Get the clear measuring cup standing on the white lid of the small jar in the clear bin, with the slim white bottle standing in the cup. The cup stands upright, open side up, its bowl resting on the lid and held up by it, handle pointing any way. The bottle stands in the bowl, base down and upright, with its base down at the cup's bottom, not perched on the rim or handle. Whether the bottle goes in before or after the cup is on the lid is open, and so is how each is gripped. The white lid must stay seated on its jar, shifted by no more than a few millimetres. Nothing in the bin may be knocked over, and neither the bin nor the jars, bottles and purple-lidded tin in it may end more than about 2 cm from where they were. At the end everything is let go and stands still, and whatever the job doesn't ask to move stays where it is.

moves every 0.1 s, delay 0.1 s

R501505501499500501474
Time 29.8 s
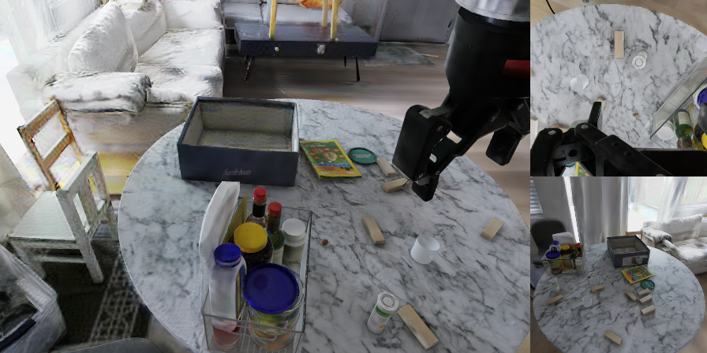C539 R550553314521597512410524463089e639478245

R501511502499499502474
R503523505498499503476
R505535507497498505486
R508550510496497506495
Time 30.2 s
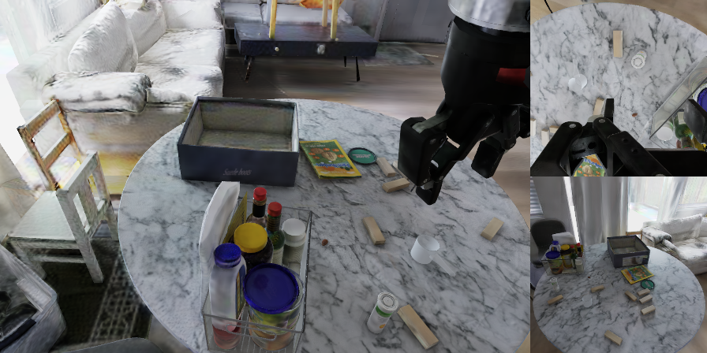C539 R550555315520597511410523463065e639478245

R511561512496497506500
R513571513496496507500
R514576514496496507500
R515579514495496507500
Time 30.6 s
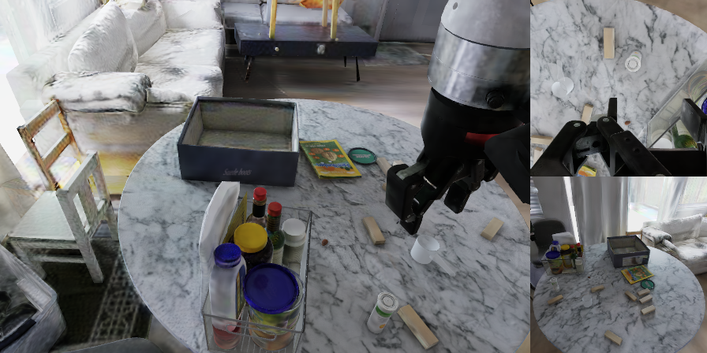C539 R552573319515599508410517460063e639478248

R516579515495497507500
R514575514496497508500
R512572513496497508500
R510564510496497507500
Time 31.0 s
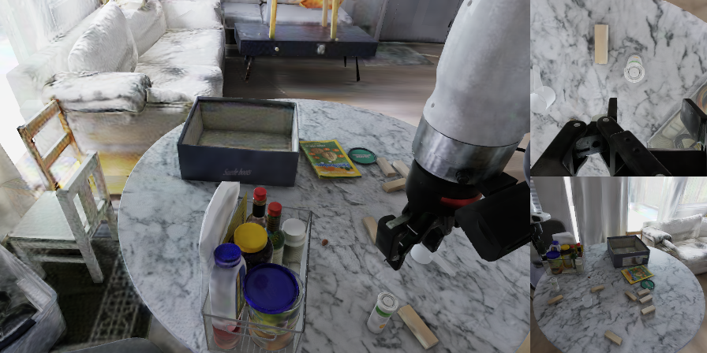C539 R556596323508600504410509457063e635479254

R508557508496497506500
R505546506497497506500
R503537504498497505500
R502526503499498504500
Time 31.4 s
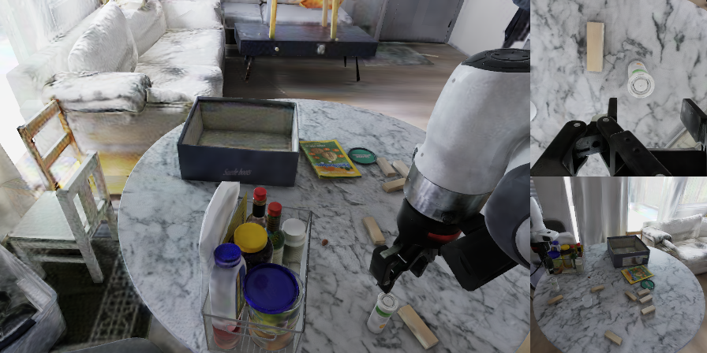C539 R558614326503600501411503455063e630480262

R502517501499498503500
R502509501
R503503501
R503501502
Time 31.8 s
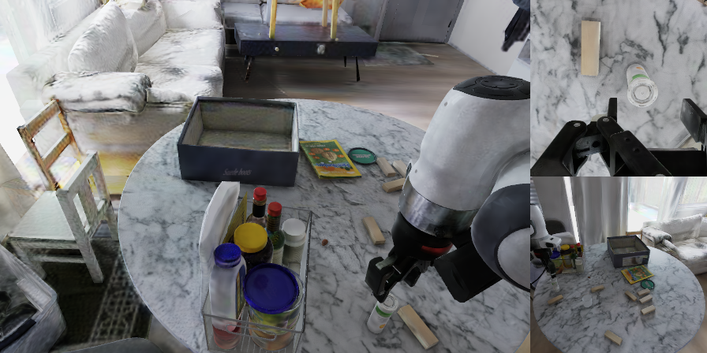C539 R557619326501600500412501453063e628481266

R503500502
R503500501
R503500501
R504500501
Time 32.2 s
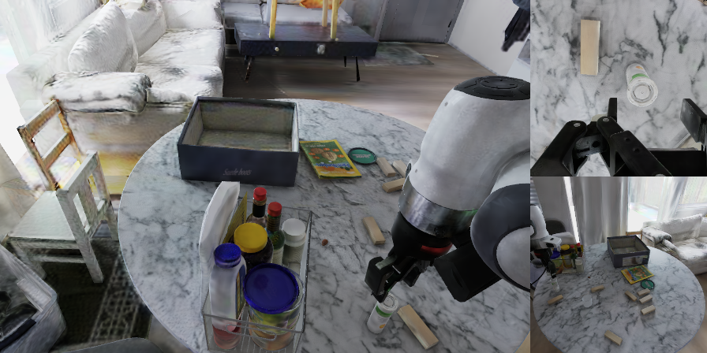C539 R557619326501600500412500453063e628482266

R503499500
R502499500
R501498499
R501498499
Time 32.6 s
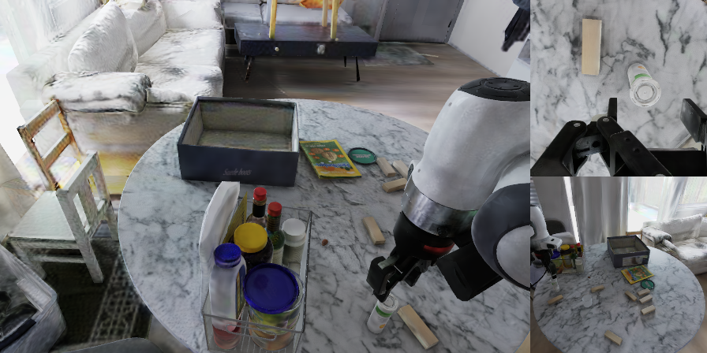C539 R558620326500600499412500453063e628482266

R501498499
R501497499
R501498499
hold
hold
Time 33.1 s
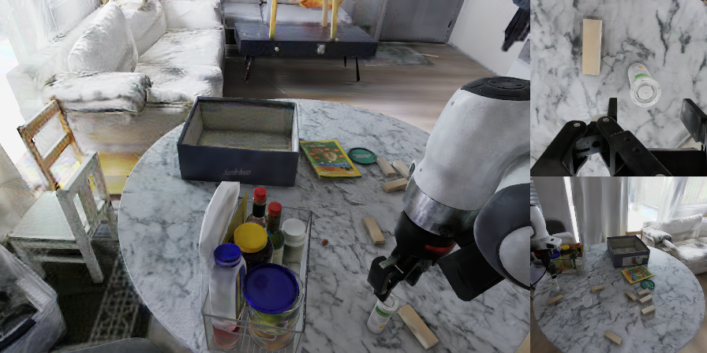C539 R558619326500600500412500453063e628481265

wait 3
R497505501
R494511501
R493519502
R493527502
R494532502
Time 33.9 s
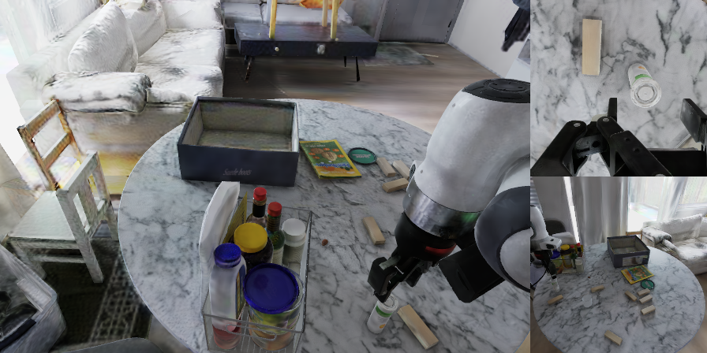C539 R558621326499600500412499453063e628482266

R495533502
R496530502
R498526502
R499520502
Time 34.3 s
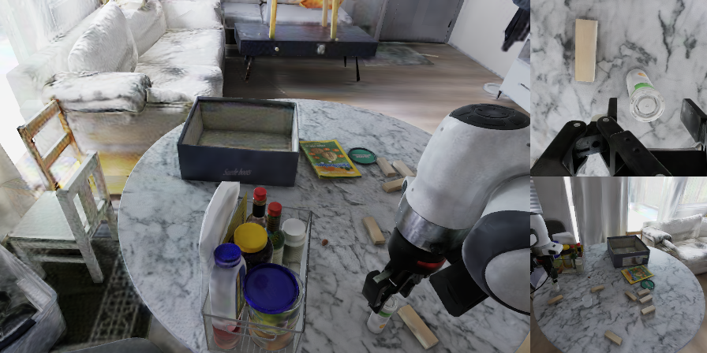C539 R558628326499600499413498452063e625484271

R500515501
R499511501
R499508502
R498507502
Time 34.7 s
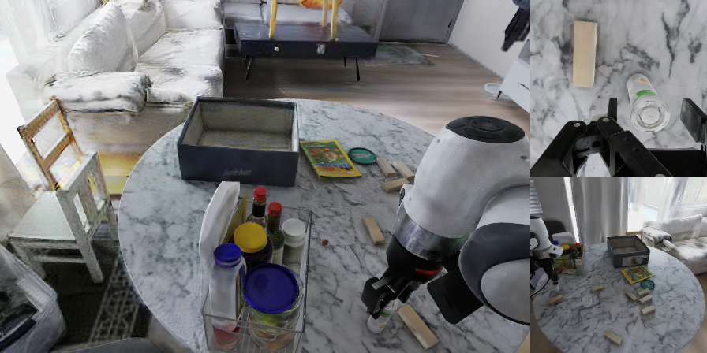C539 R558631325499600499413498451063e624485273

R498506503
R498506503
R498506503
R498506502
R498505502
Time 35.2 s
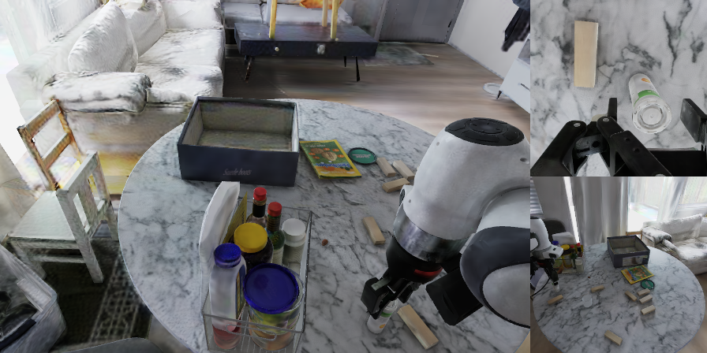C539 R558631325499600500412499452063e623485273

R497503501
R497501502
R497499502
R498498502
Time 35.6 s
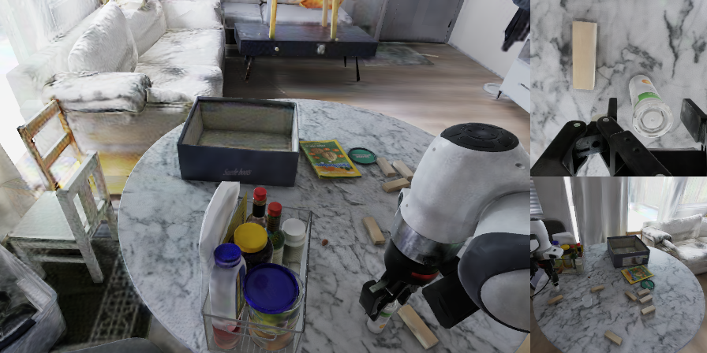C539 R558633326500600500412500453063e622485274

hold
hold
hold
R502500498
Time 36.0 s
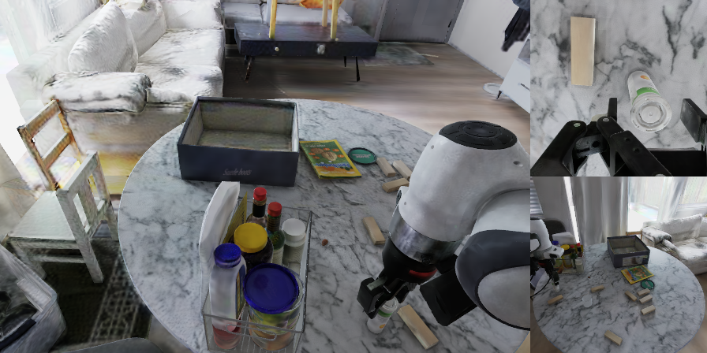C539 R557632326499600500412500453063e622485274

R502500498
R502500498
R502500498
R502500499
R502500499
R502500499
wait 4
R500500500500500500460
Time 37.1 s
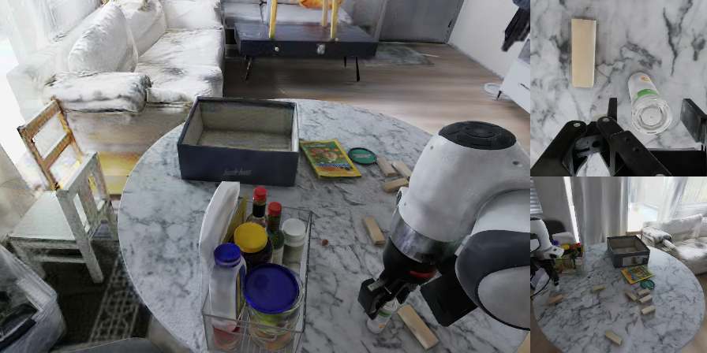C539 R558633326500600500412500453063e622485274

R500500500500500500460
R500500500500500500460
R500500500500500500460
R500500500500500500460
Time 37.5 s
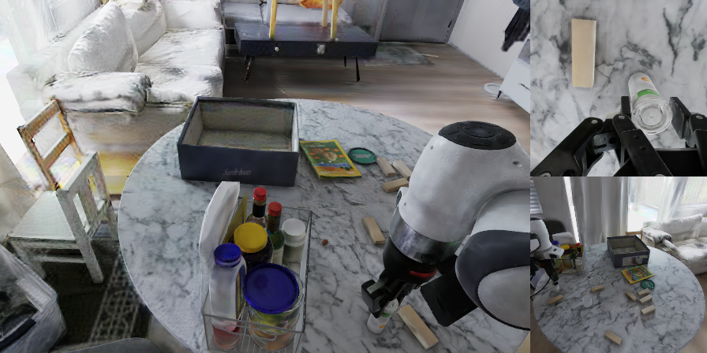C539 R558633326500600500412500453038e622485274

R500500500500500500466
R500500500500500500466
R500500500500500500466
R500494500
R500489500
R502475502
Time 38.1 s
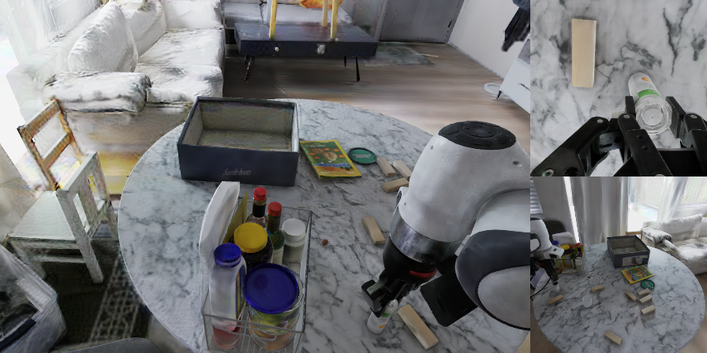C539 R558632326500600500412500453034e623485274

R504462505
R513450516
R523444527
R536454540
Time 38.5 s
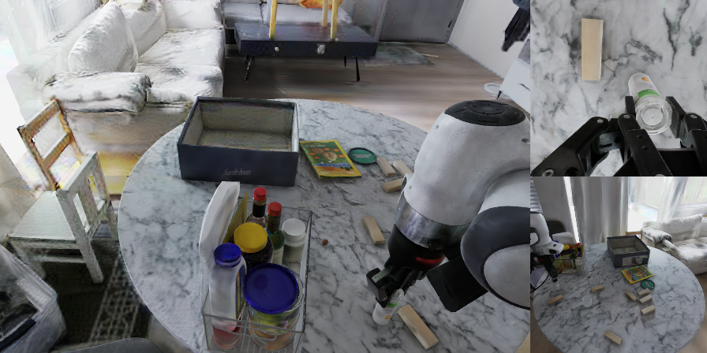C539 R559625328501600500411501454034e626483270

R544467547
R547481551
R546491552
R544495552
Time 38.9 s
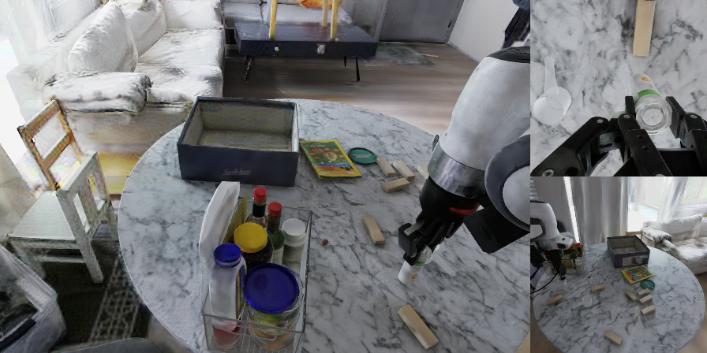C539 R573615342501600501411502454034e632481266

R542496553
R536500550
R532503547
R523508538
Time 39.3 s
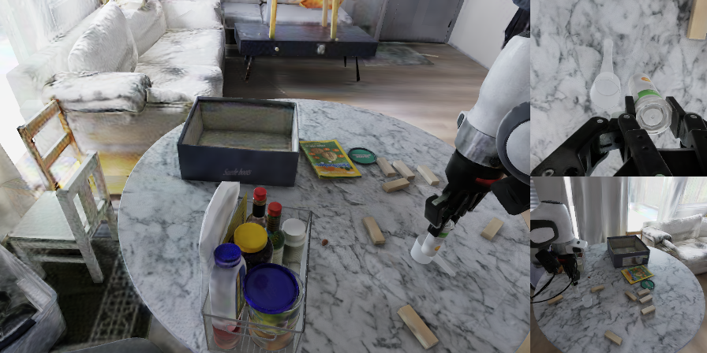C539 R588614357502600501411502454034e634481270

R517512532
R507513522
R501513515
R496509510
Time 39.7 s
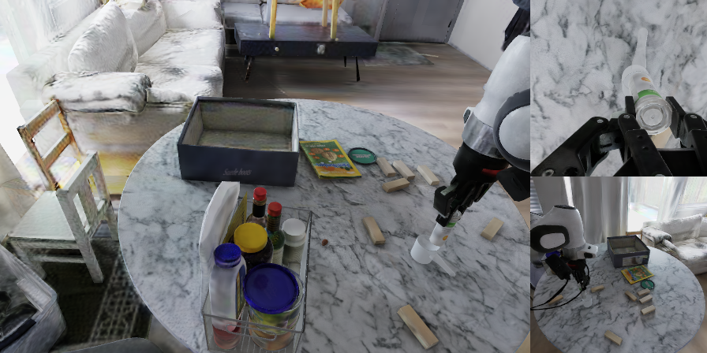C539 R595616365502600500411502454034e634483276

R495505509
R495501508501499503490
R495500508501499503490
R495500508501499503490
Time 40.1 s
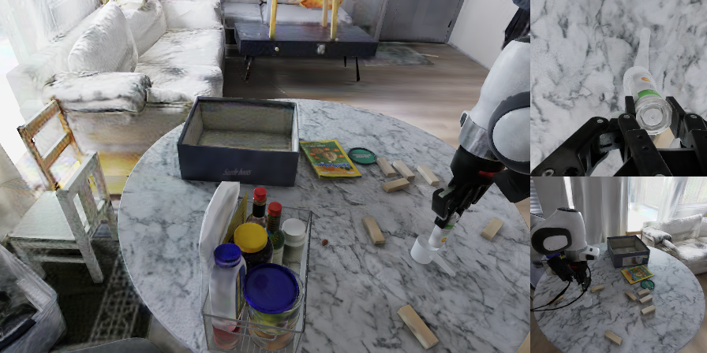C539 R595618365502600499411501454034e633484278

R495500508501499503490
R496501507
R497501505
R498502503
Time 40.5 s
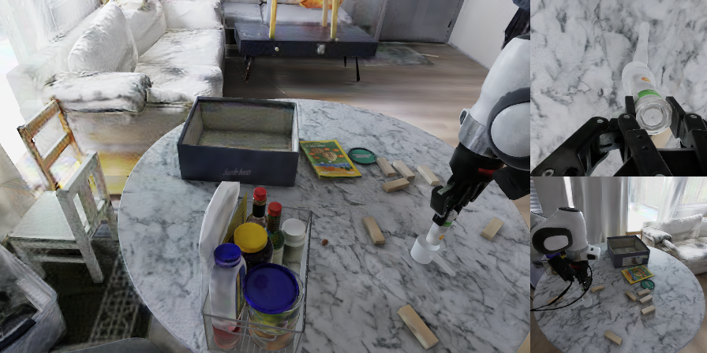C539 R595618366500600499412500453034e633484278

R498501501
hold
hold
hold
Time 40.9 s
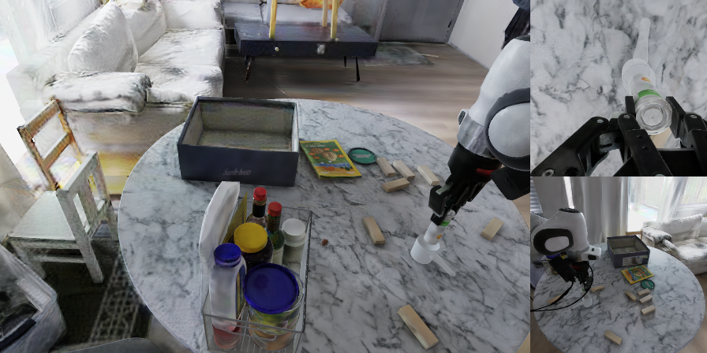C539 R594618367500600500412500453034e633484279

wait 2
R500502500
R499505501
R499509502
R499512502
R499517502
R499519503
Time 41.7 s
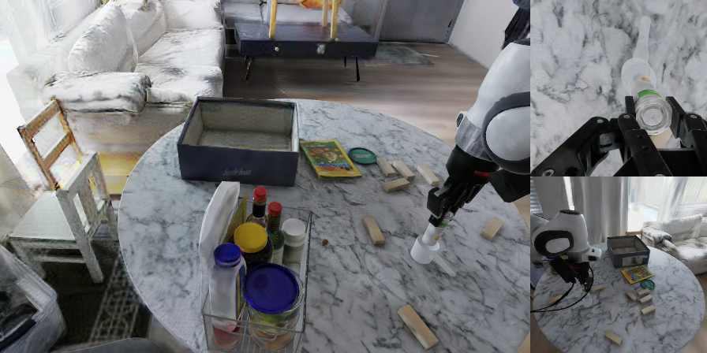C539 R594620367499600500412499453034e632485280

R499521503
R499523503
R499522502
R499520501
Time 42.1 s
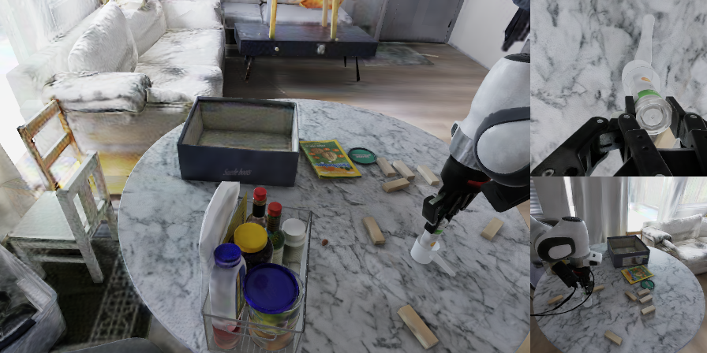C539 R594626368499600500412499453034e631487284

R500516499
R501513498
R501508498
R501504498
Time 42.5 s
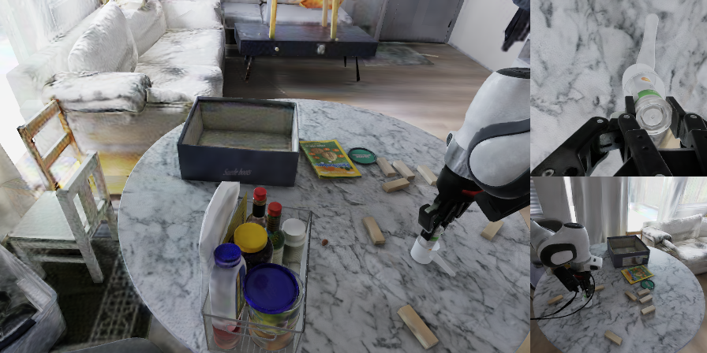C539 R594631368499600499412499453034e630489287

R501502499
hold
hold
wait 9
R501500499500500500534
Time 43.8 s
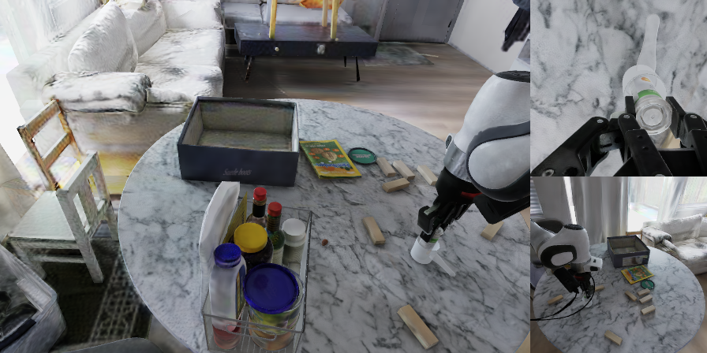C539 R594632367499600499412499453034e630489287

R501500499500500500535
R500504500500500500535
R500508501500500500527
R500514502500500499518
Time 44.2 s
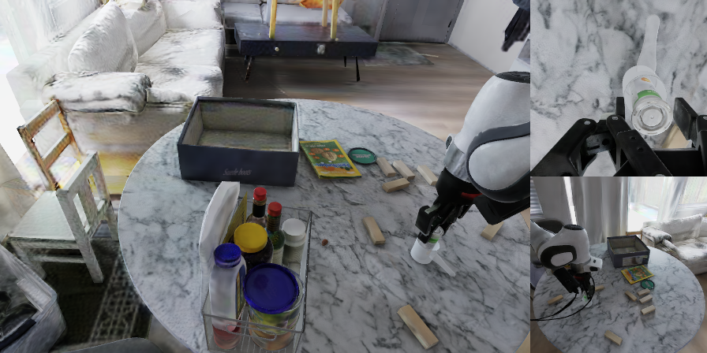C539 R594632367499600500412499453055e629489287

R499519502500500499510
R500520501
R499520501
R500515500
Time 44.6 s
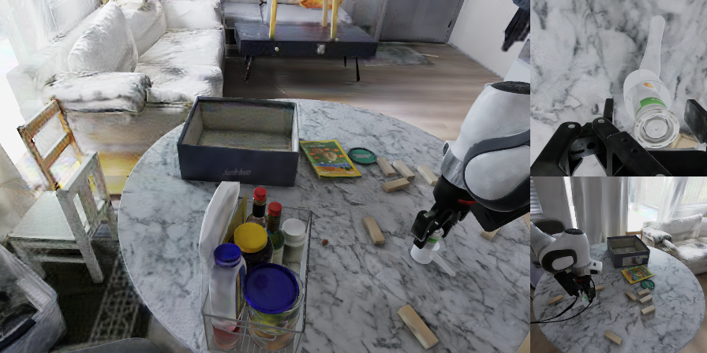C539 R594636367500600500412500452069e629491290

R500511499
R500506500
R500503500
hold
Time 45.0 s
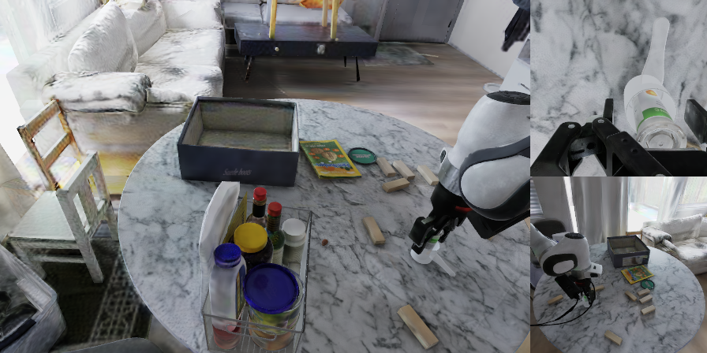C539 R594640367500600500412500452069e628492292

hold
hold
R500501500500501500460
R500502500500501500460
R500502500500501500460
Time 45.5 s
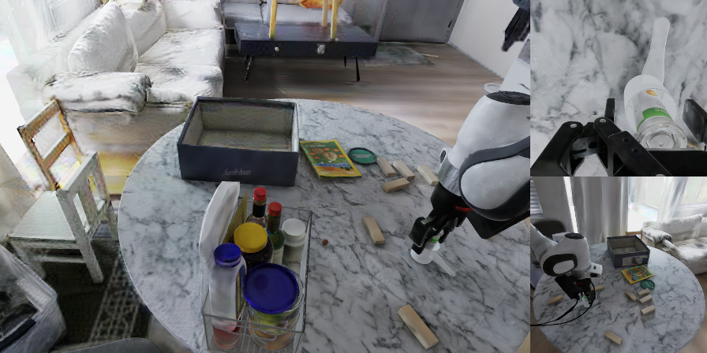C539 R594640367500600500412500452062e628492292

R500501500500501500460
R500501500500501500460
R500501500500500500460
R500501500500500500460
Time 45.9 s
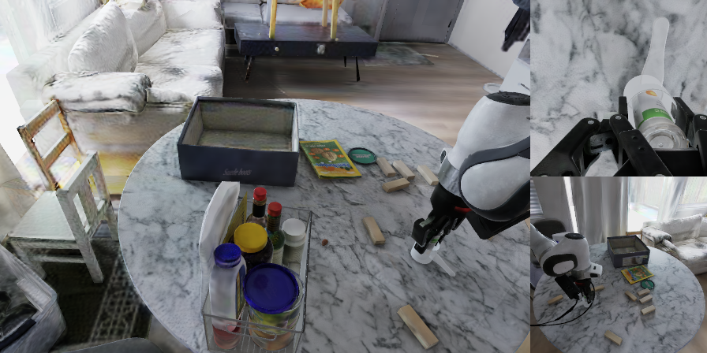C539 R594640367500600500412500453046e628492292

R500501500500500500460
R500495500
R500490500
R498477500500499500490
R496464500
R487446499500491500490
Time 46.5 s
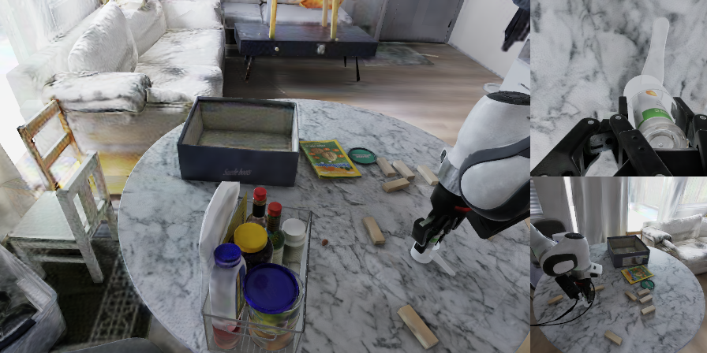C539 R594639367499600500412500453046e628492291

R479433496499485499490
R466431493499476499490
R456434492498471499490
R447446491498465499490
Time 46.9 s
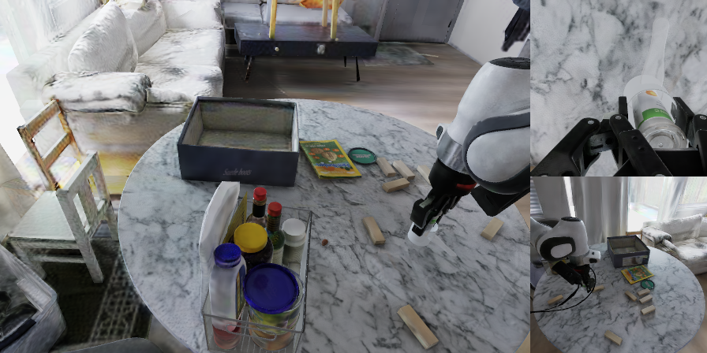C539 R587624368499600502419500442046e629487284

R441457491498462499490
R438466492498458499490
R436471493498456499490
R435474496498455499490
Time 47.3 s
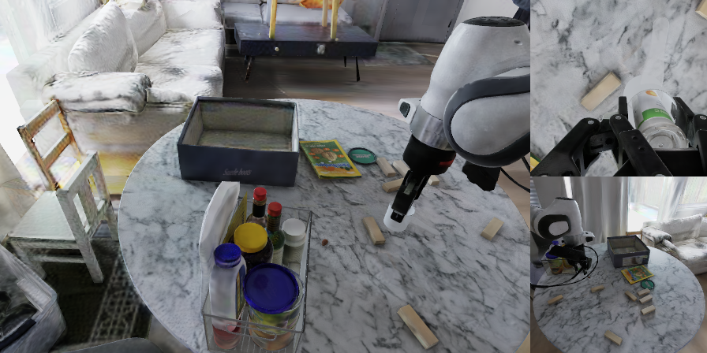C539 R569612365499600502445501417046e628486280

R434476498497454499490
R433477499497454498490
R432477500497454498490
R431478500497456498490
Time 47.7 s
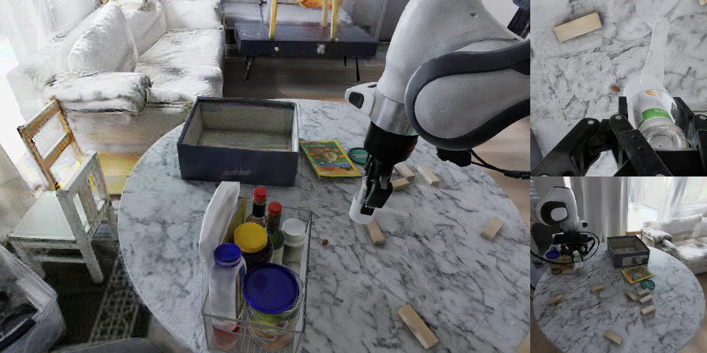C539 R549605362499600502486502401046e623488282

R431478500497458499490
R437486501497462499490
R443493502497465499490
R457506503497471499490
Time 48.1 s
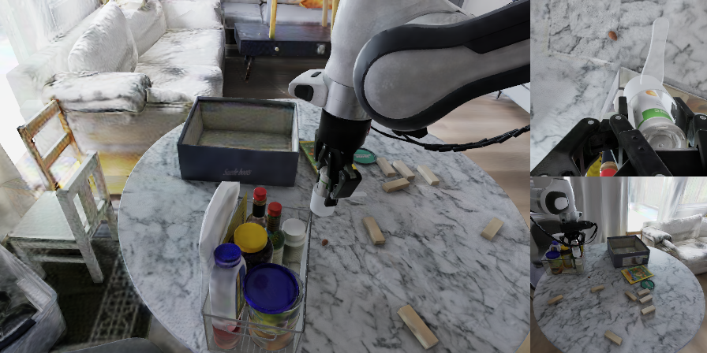C539 R530600361499600502525502403046e617493287

R469515503497476499490
R483516503497484498490
R491512503498489498490
R495503502498493499490
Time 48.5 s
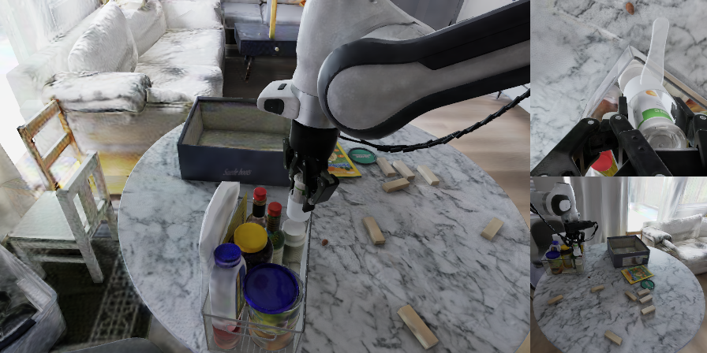C539 R521605361500600501544501410046e612499292

R496496501498495500490
R496492501499496500490
R497492500499496500490
R497492500498496500490
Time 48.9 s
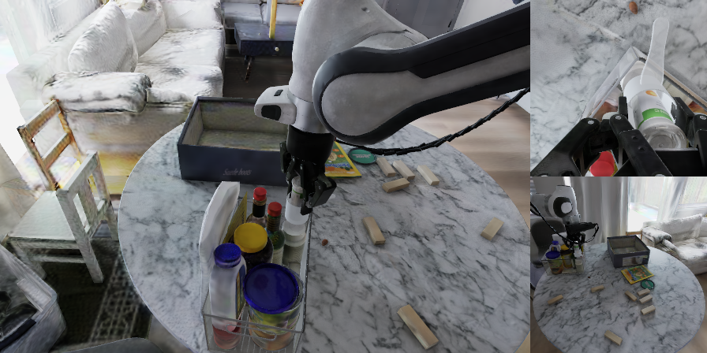C539 R521607362500600501545501411046e611500293

R498493499498496500490
R498494499498497499490
R499496498
R499499498
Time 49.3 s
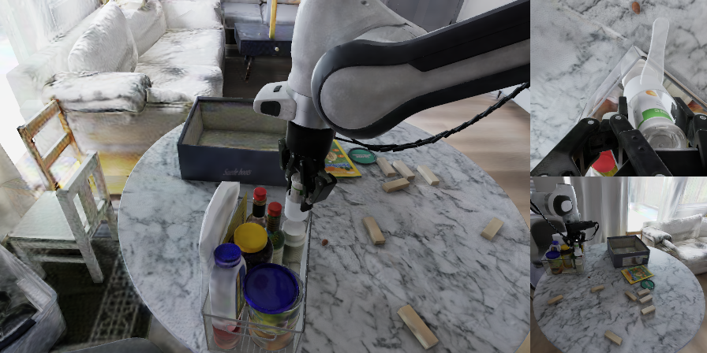C539 R520605362500600501548501412046e611501293

R499501498
R499502498
hold
hold
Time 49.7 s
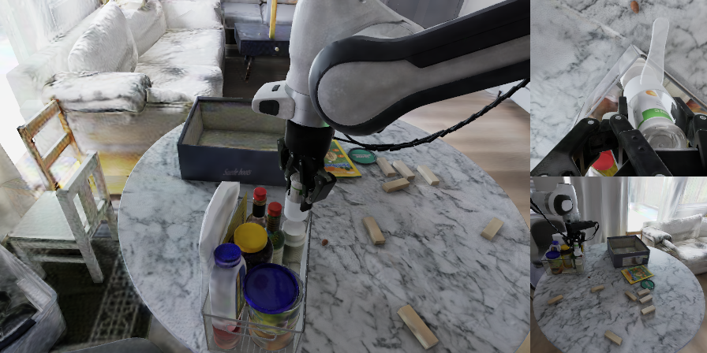C539 R520605362501600500549499413046e611501294

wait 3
R501502501
R501505502
R501509502
R500513502
R500515503
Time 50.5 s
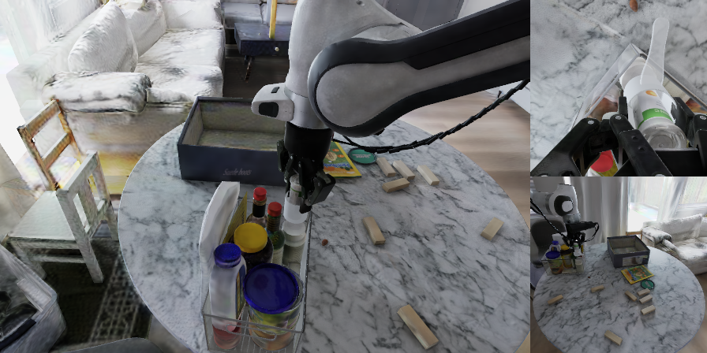C539 R520607361501600499549498413046e610501294

R499516504
R499516505
R498515506503500502490
R499512505503500502490
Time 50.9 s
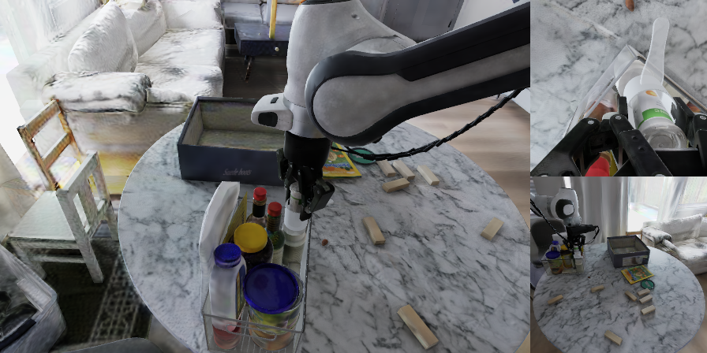C539 R520611360502600497548496413046e610503295

R501510504503500501490
R502507504503500501490
R502505504503500501490
R501504504504500501490
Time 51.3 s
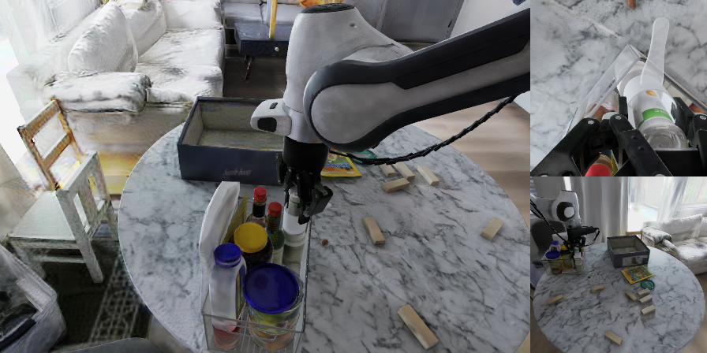C539 R520613361501600496548496413046e609504296

R501503504504500501490
R501503504503500501490
R502503503503500501490
R503503503503500501490
R503502502
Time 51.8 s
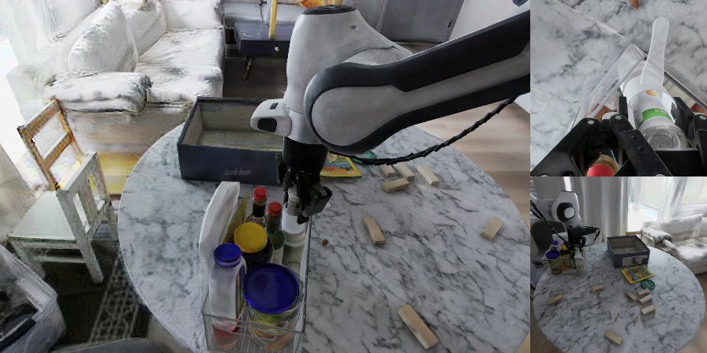C539 R520613361500600498548498412046e609504296

R503500500
R503498499
R503498499
R503498499
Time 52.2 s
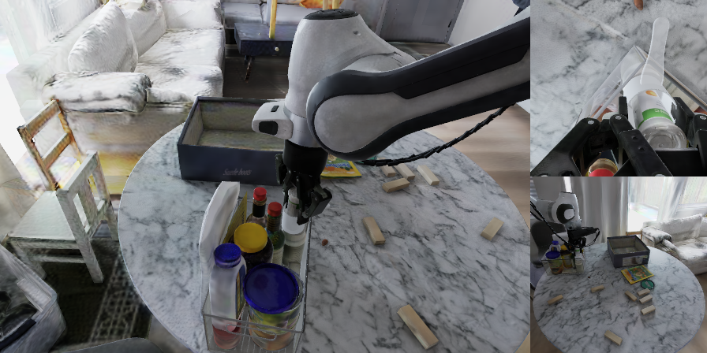C539 R520614362499600499549500413046e609504296

R502498499
R501498499
hold
hold
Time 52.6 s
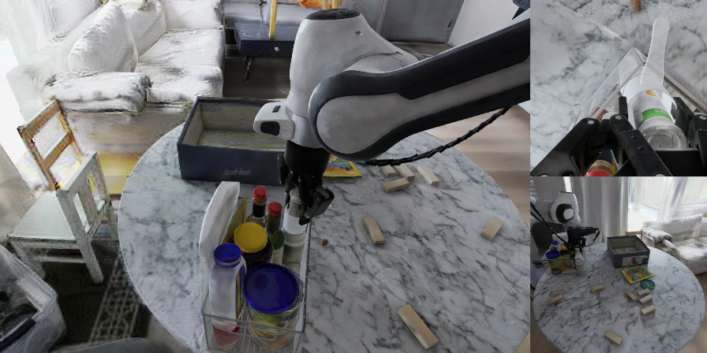C539 R520614361500600499549500413046e610503296

hold
hold
hold
hold
